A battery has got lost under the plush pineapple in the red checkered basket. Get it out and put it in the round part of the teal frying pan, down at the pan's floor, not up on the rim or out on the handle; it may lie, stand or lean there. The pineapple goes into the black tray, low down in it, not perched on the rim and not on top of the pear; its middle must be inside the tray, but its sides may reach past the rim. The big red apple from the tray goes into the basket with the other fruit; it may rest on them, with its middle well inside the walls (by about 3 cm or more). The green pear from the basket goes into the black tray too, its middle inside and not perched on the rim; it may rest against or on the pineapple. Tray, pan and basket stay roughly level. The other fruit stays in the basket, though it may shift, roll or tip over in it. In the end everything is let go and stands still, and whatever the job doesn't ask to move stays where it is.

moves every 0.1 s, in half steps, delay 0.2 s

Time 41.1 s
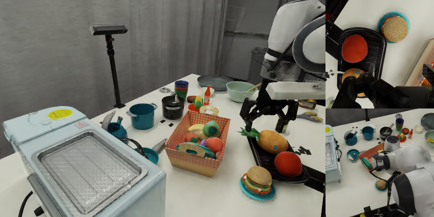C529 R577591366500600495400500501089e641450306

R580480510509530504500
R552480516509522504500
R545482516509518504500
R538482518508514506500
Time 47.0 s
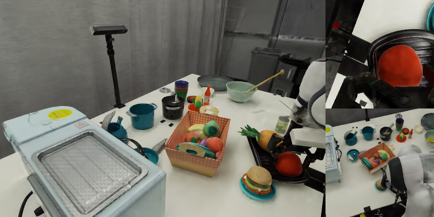C529 R603622364501600500403501524089e627457321

hold
hold
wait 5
R500498500502498501460
R500498500502498501460
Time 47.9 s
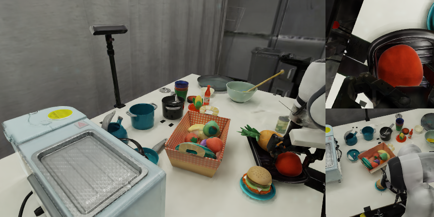C529 R603622364501600500403501524089e627458321

R499498497500500500460
R502500497500500500460
R502500497500500500460
R502500497500500500460
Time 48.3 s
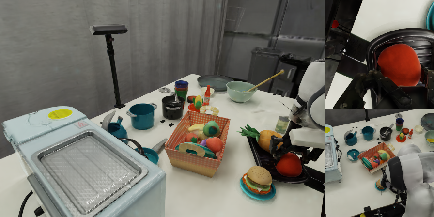C529 R603622365500600500403500523065e627458321

R502488497500500500460
R502478497
R502434497
R502390494
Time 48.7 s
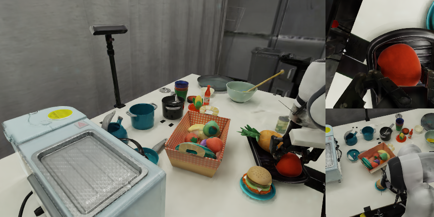C529 R603622365500600500403500523066e628457320

R491354492
R482334483
R461338486497506505490
R448350492498506503490
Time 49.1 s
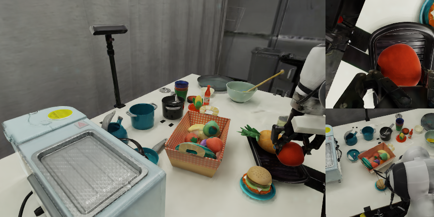C529 R602610367502600501402502521066e637452313

R434384502498506499490
R423414514499506494490
R441450516501506491490
R438472521499506490490
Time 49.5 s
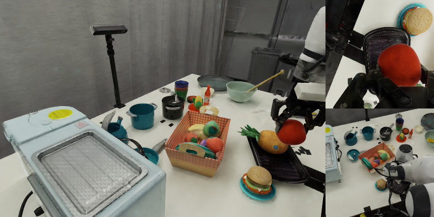C529 R594589367498600499403498522066e655448301

R431486524498508489490
R418494529498508489490
R408502533498508489490
R403508534498508489490
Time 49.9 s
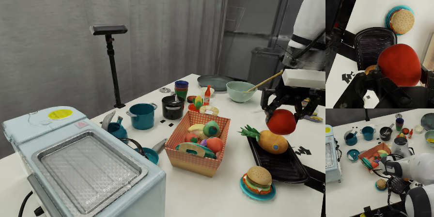C529 R585583368498600500403498523066e654448301

R402512535497510486490
R401512537497510486490
R399512536498510489490
R399512536498508489490
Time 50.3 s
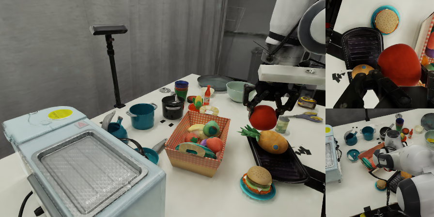C529 R571582372500600499403500525066e643449306

R399512536498508489490
R399510536498510489490
R399510536498510489490
R399512536499510487490
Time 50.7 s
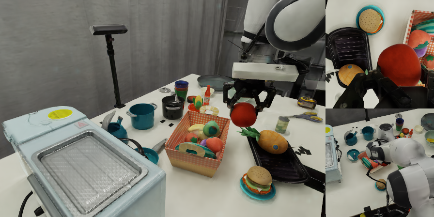C529 R559581376501600499403501526066e633452309

R399514536499508487490
R397516535499508487490
R397518535499510490490
R397528535499510490490
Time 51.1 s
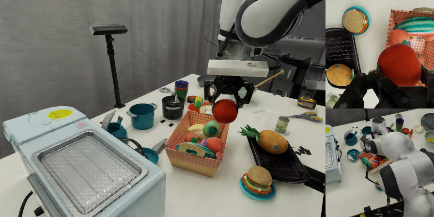C529 R546581380503600498404504527065e623457313

R398540533501510488490
R419566528501508488490
R438590521499508490490
R456604516499506490490
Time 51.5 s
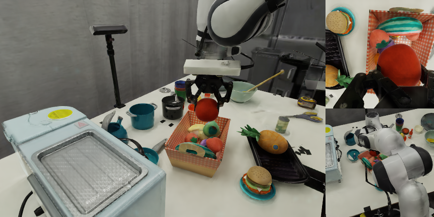C529 R533583384504600497404505529065e613463317

R471606512501506491490
R477596513503506495490
R481584511504506498490
R484562509504506498490
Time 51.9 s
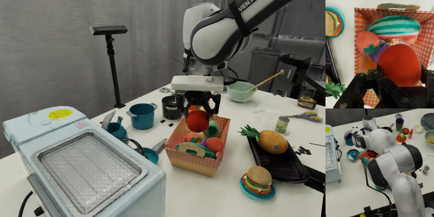C529 R529595385507600496405508529065e605471320

R486550507502504497490
R486542507
R486540507
R487538508
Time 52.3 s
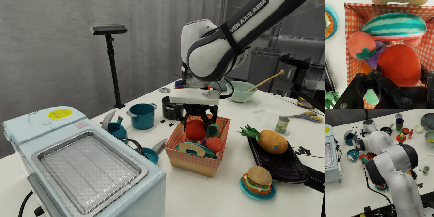C529 R528604385508600496405509530065e601476322

R487538508
R489538509
R490536508
R490536508
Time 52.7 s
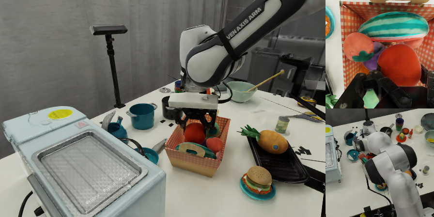C529 R528607385508600496405509530065e600477323

R488530507
R488524507
R488520507
R488516507
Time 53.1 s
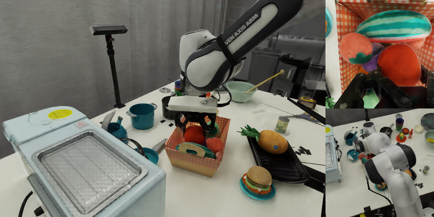C529 R528609385508600496405509530065e599479323

R491516506
R492516504
R495512504
R496508502
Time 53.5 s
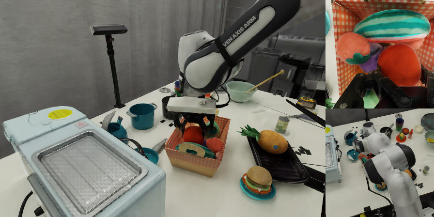C529 R527610386508600496405509530065e598480323

hold
hold
R503494499
R503494499
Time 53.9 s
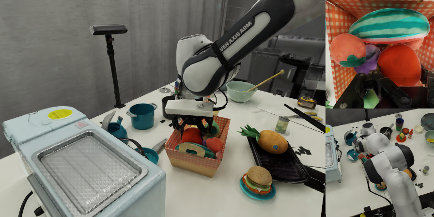C529 R526612386508600496406509532065e597481324

R504496498
R504496498
R506496499
R506496499
R506496499
R506494499500500500514
R506494499500500500514
R506490499500500500514
R506488499500500500507
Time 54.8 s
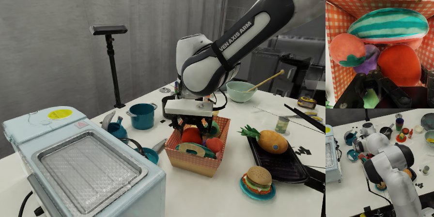C529 R526612386508600497406509532069e597481324

R506448499
R507408497
R523382506500498500489
R539370514502496501489
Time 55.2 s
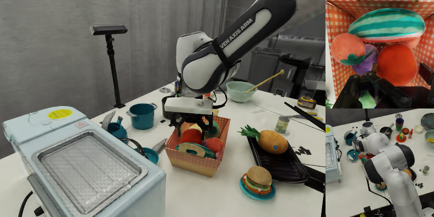C529 R525609387507600497406508532079e598480324

R561404524502492501492
R579444529502486504500
R590480534501482506500
R593500538500480507500
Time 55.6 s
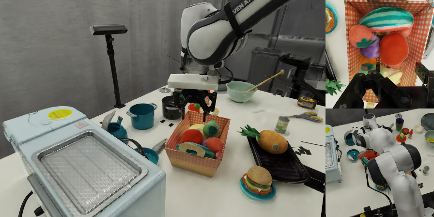C529 R528592390506600498405506531068e604472322

R589520540502480508500
R582530540503478509500
R557552523502484508500
R533562508500488507500
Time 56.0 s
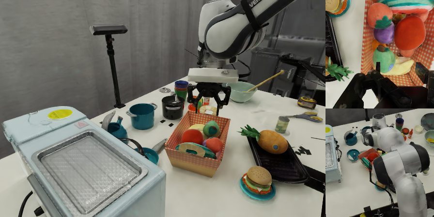C529 R542592398503600499403503523068e610468323

R512564496498492506500
R497562493498494506500
R492558497499496504500
R492552502
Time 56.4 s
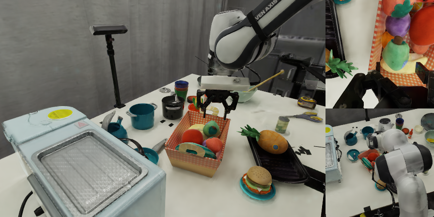C529 R547598399502600500402502520068e611468325

R493546503
R492540504498498506500
R492536504498498506500
R492532504498496506500
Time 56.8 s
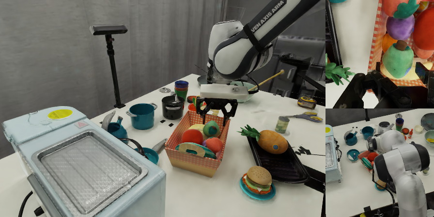C529 R547604399503600500402502520068e609470326

R492532504499496504500
R492530504
R492526504
R492520504
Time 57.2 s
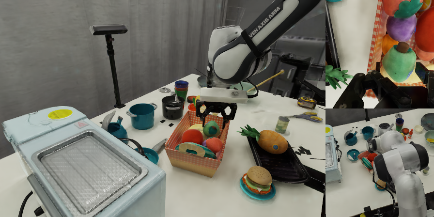C529 R547607399502600500402502520068e608472327

R492516504
R492514504
R492514504
R492514504
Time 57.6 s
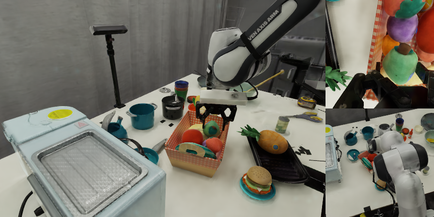C529 R547609399502600500402502519068e608472327

R494512506
R497510505
R497504505
R497500505
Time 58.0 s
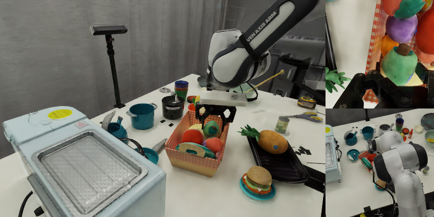C529 R546610399501600500402501518068e607473327

R496498502
R496498502
hold
hold
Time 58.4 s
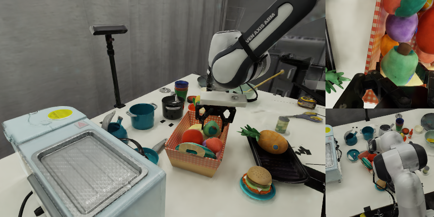C529 R546610399500600500402500518068e607473328

hold
hold
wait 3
R501498498498500499460
R501500498498500499460
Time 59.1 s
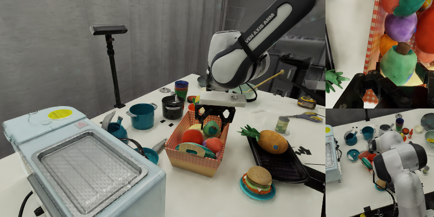C529 R546610400500600500402500518068e607473328

R501500498498500499460
R501500498498500499460
R501490498500500500460
R501480498500500500460
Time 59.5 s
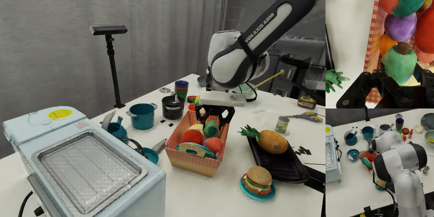C529 R546610399500600500402500518054e607473328

R501434498500500500460
R504390498
R523358487
R545344475
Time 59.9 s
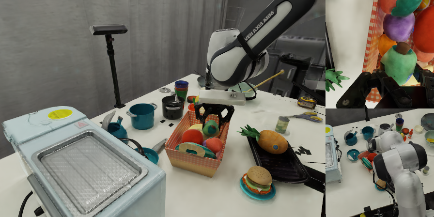C529 R545608400500600499402500518054e608472327

R573374460
R594412442
R607456430
R612482426
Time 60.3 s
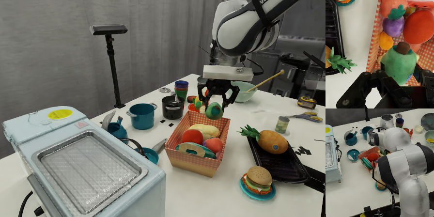C529 R547589399498600498402498518054e616464323

R609494426
R604498430506502499490
R600496432507502500490
R599494431507502500490
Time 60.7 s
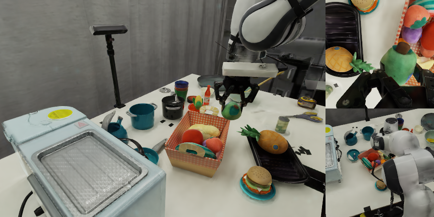C529 R562587391501600497402501518054e626457317

R599494431508502503490
R596492432508502503490
R596494432508502503490
R594496431508502503490
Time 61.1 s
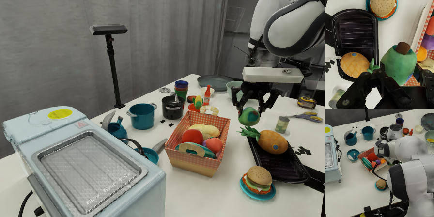C529 R573587384501600497402502517054e634453313

R594502431507502504490
R593508432507502504490
R590524437507502504490
R583538440507502504490
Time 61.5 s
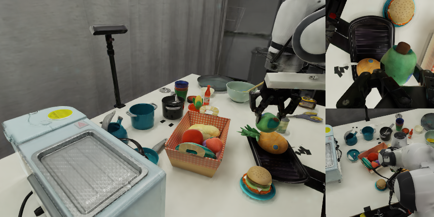C529 R585589377502600497402502517054e643450308

R568538449507502504490
R544554462505502503490
R527568474505502503490
R517584485505502503490
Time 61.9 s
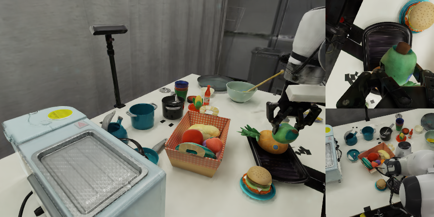C529 R596595369502600498402502518054e647449306

R512572489
R507576493
R502570494
R499566494
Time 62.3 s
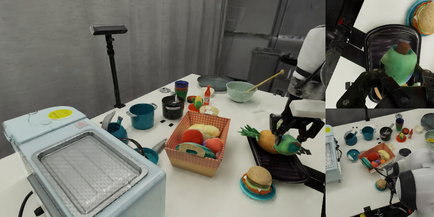C529 R598604368501600498402501519053e642450309

R498554496
R498546499
R498538503
R500532507
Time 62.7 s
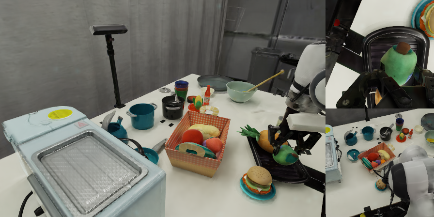C529 R598613366501600498402501520053e633453314

R502528508
R503524509
R503522509
R502520508
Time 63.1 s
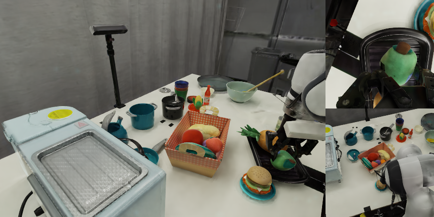C529 R598618366501600498402501519053e628456317

R502520508
R503514507
R503508507
R503502507
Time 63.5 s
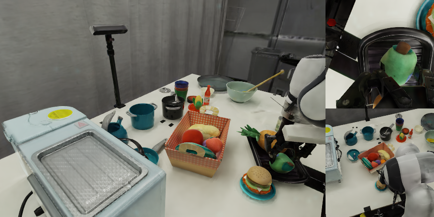C529 R598621366501600498402501519053e625458320

R503500507
R503498507
R503498507
R505498503
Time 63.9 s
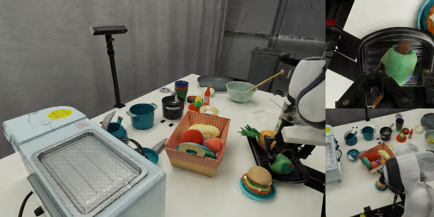C529 R598622366501600498402501519053e624459321

R504500501
R505500496
R505500496
R503498495
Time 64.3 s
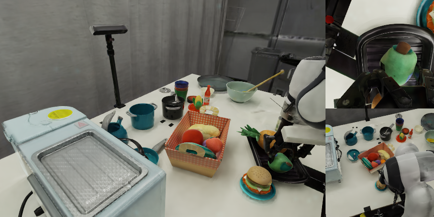C529 R598622368500600500402500519053e624459321

R502498497
hold
hold
hold
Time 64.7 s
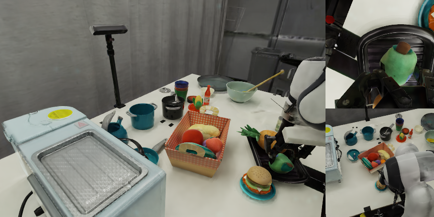C529 R598622367500600500402500519053e624459321

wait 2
R500496500500500500518
R500494500500500500518
R500492500500500500518
R500488500500500500511
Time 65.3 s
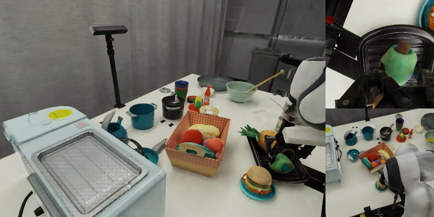C529 R598622367500600500402500519056e624459321

R501450498
R501414498
R500380493
R498360484
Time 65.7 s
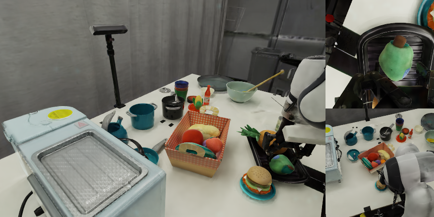C529 R599619369501600501402501517071e629456318

R500352478
R506352477
R508394481
R510434485
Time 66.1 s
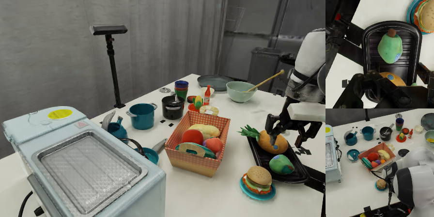C529 R597602369501600500401501517071e642450309

R516472491
R519494496
R519502501499504494500
R518502502499504494500
